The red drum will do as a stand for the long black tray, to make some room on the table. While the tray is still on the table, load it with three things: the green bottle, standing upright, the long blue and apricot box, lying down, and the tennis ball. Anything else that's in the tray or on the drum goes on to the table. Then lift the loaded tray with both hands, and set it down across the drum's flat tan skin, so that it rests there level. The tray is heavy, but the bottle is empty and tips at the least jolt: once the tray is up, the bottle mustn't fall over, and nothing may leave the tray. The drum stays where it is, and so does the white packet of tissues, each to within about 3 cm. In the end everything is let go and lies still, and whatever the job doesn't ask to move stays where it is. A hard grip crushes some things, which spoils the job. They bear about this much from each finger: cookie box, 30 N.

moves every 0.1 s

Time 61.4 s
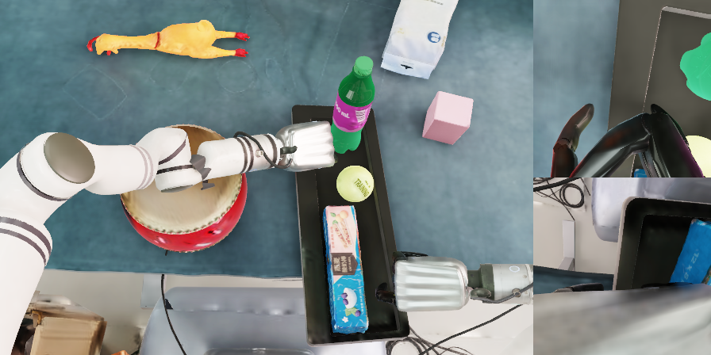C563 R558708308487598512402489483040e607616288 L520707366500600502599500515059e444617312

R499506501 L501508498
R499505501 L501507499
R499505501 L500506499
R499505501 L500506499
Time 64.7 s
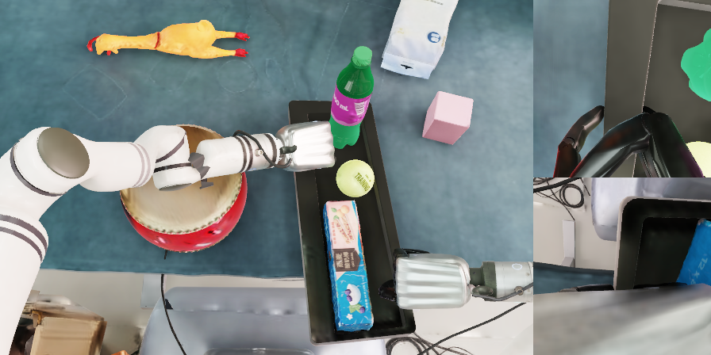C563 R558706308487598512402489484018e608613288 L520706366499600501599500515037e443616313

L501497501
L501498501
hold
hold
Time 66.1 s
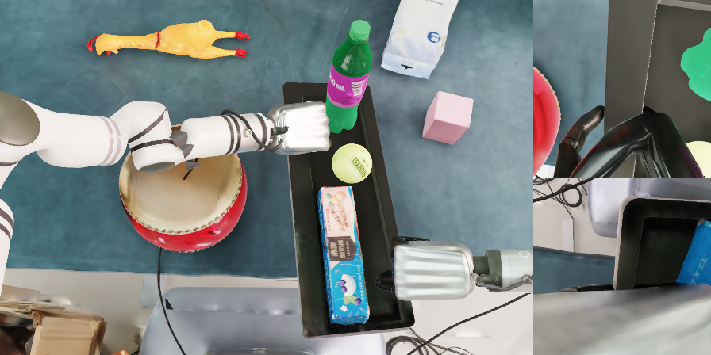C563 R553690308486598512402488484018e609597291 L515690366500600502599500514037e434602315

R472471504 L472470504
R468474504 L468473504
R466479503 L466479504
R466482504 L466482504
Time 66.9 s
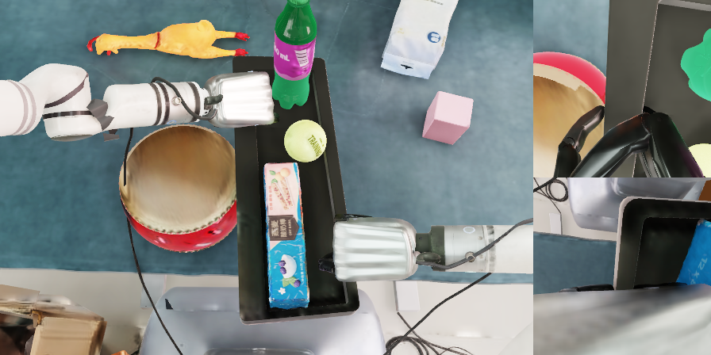C563 R530676311486598512402488484018e605583297 L492676369500600502599500514037e421586312

R475494503 L475494503
R468494503 L469494503
R474495503 L475495503
R474496502 L475497502
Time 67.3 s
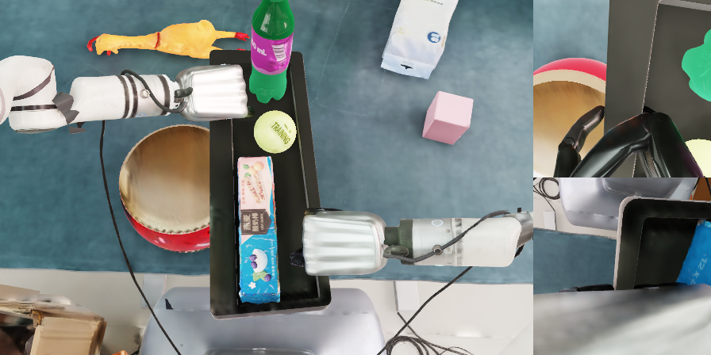C563 R520674312486598512402488484018e602583299 L482674370500600502599500514037e418583310

R468496502 L468497502
R474497502 L474498502
R474498502 L474500502
R467499503 L468500503
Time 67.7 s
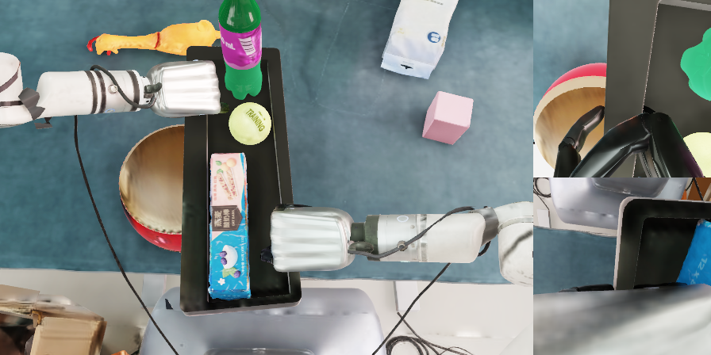C563 R509674313486598512402489484018e599586302 L471673371500600502599500514037e414583308

R473499502 L474500502
R474501502 L474502502
R469502503 L469504502
R476502501 L477504501
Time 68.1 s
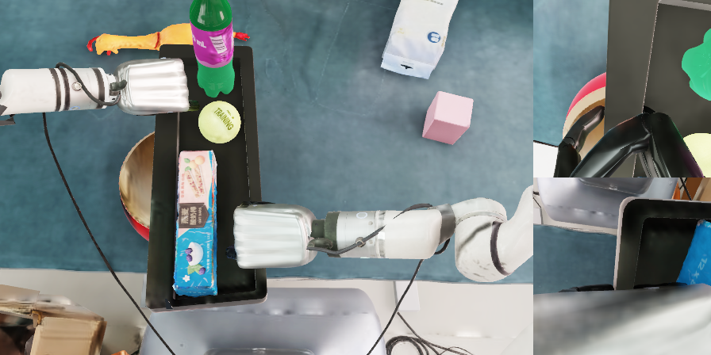C563 R499674314486598512402488484018e595591306 L461673372500600502599500514037e411585307

R481503501 L482505501
R479504503 L480505502
R483503501 L484505501
R487504502 L487505501
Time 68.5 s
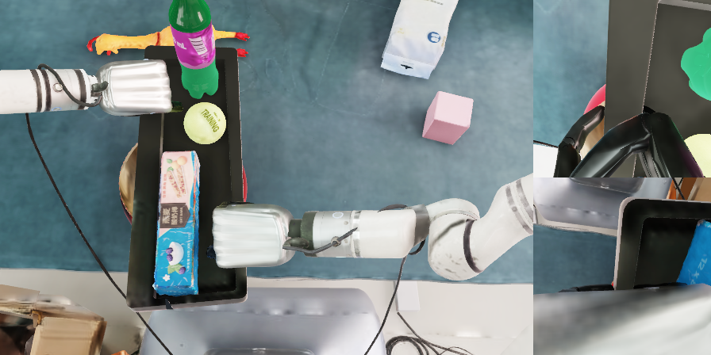C563 R492675314486598512402488484018e592596308 L453675372500600502599500514037e410588306

R487505502 L488506502
R489504501 L490506501
R493505501 L493507501
R494506501 L495507501
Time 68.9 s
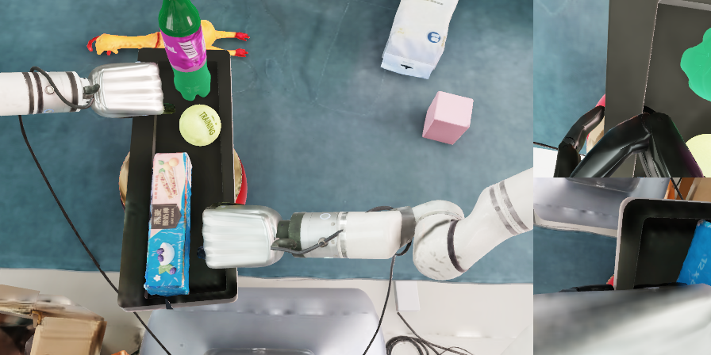C563 R488678315486598512402488484018e589599309 L450677373500600502599500514037e409592306

R495505501 L495507501
R497505501 L497507500
R498505501 L499507500
R499505501 L499506501
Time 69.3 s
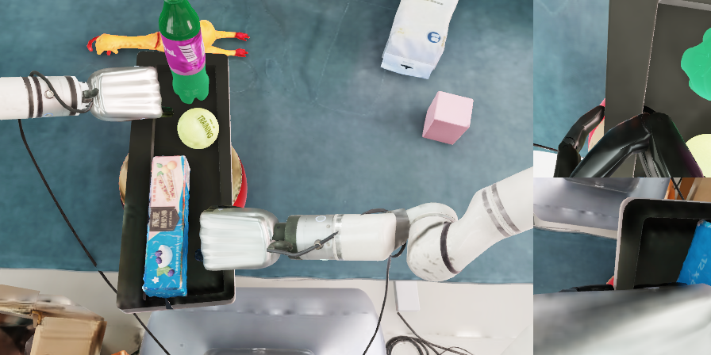C563 R487680314486598512402488484018e588601309 L449679373500600502599500514037e409594306

R499505501 L500506501
R499505501 L499506500
R499503501 L499504500
L500502501
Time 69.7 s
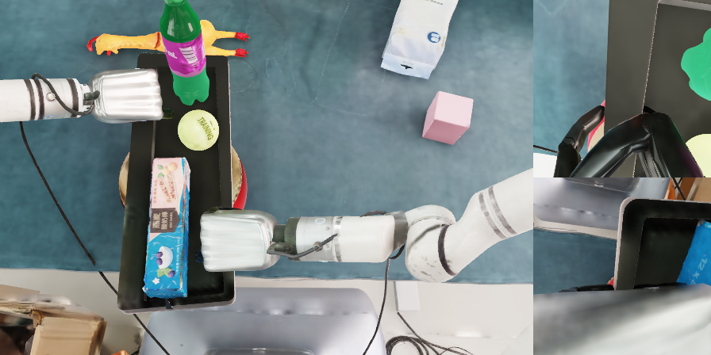C563 R487681314486598512402488484018e588602309 L449680373500600502599500514037e409595306

L500502501
L500502500
L499502500
L499502500
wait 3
R500500501500500500524 L500501500500499500526
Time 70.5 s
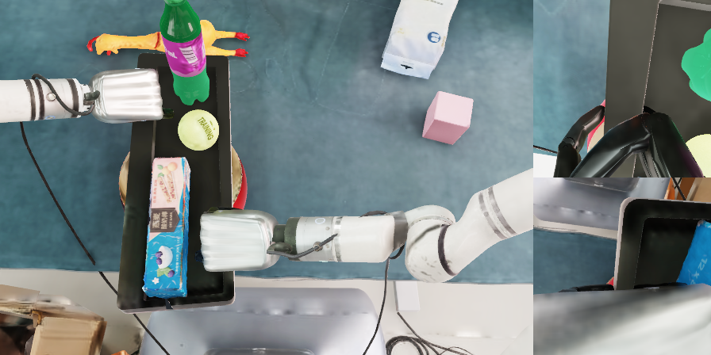C563 R487681315486598512402488484019e588603309 L449681373500600502599499514038e409595306

R500500501500500500524 L500501500500499500526
R500501501500500499514 L499500500500501501515
R501502500500500499505 L498501500500501501505
hold
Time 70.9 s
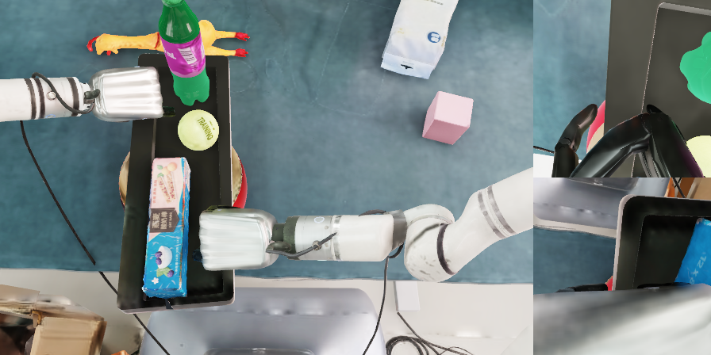C563 R487681315486598512402488484032e588603309 L449680373500600502599499514051e409595306

L500502498
hold
R501497500 L499496500
R501493500 L499492500
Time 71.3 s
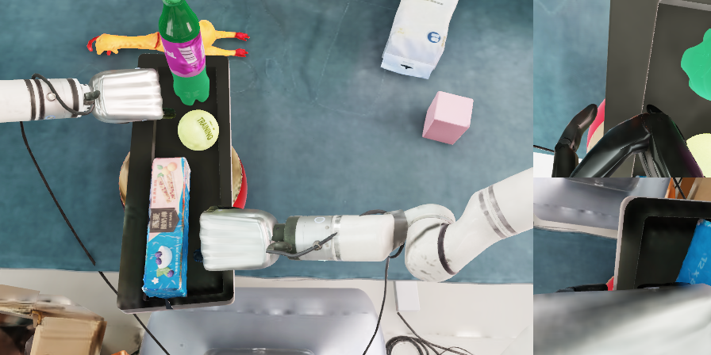C563 R487681315486598512402488484032e588601309 L449680373500600502599500514051e409594306

R501483500 L498483500
R502475499 L497477500
R509470498 L489471500
R516469497 L483469497
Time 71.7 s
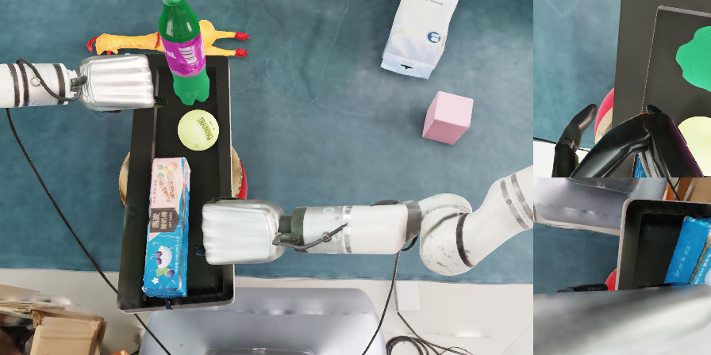C563 R490671314486598511402488484032e591593308 L446670372500600502599499514052e408587305

R523470496 L477470496
R526471496 L474471495
R521478497 L478479496
R514485499 L485486497
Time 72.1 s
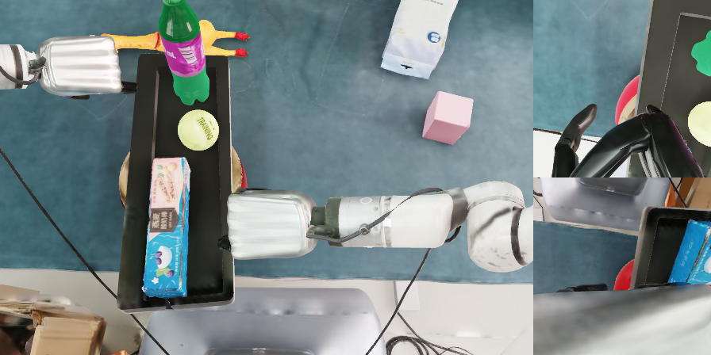C563 R498661312486598512402488484032e597581303 L438660371500600502599500514052e405582302

R507493499 L494494498
R502498500 L497498500
hold
hold
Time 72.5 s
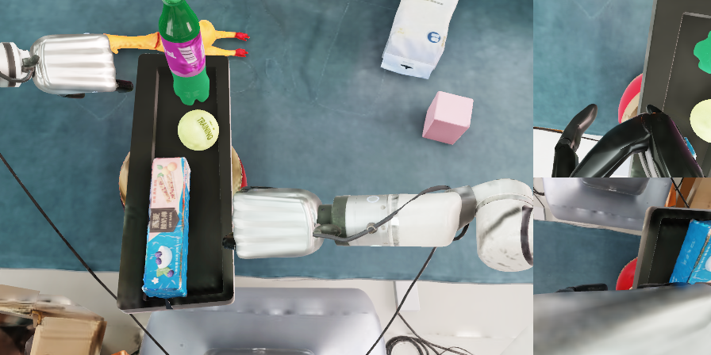C563 R499660313486598512402488484032e598579302 L437659371500600502599500514052e405581301

hold
hold
hold
hold
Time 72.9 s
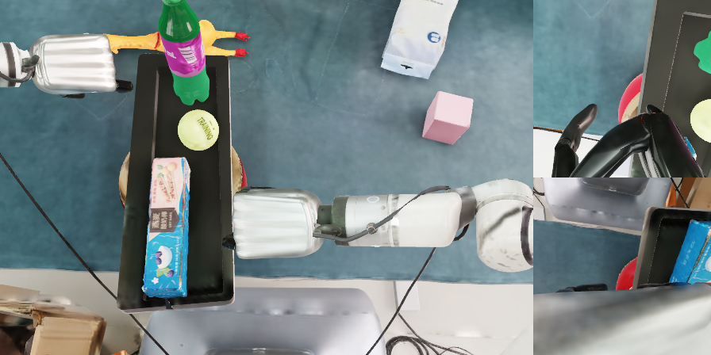C563 R499660312486598512402488484032e598579302 L437659371500600502599500514052e405581301

hold
hold
hold
hold
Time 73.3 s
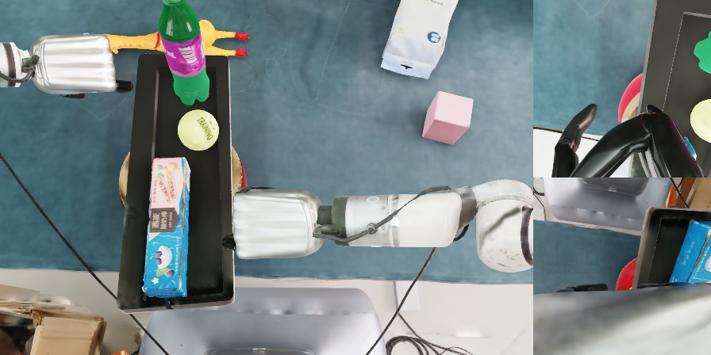C563 R499660312486598512402488484032e598579302 L437659371500600502599500514052e405581301

hold
hold
hold
hold
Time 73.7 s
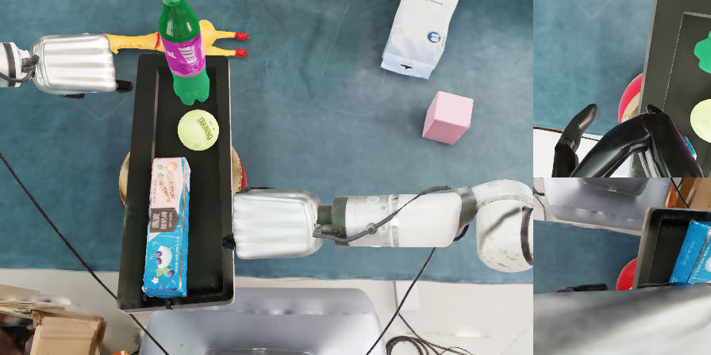C563 R499660312486598512402488484032e598579302 L437659371500600502599500514052e405581301

done
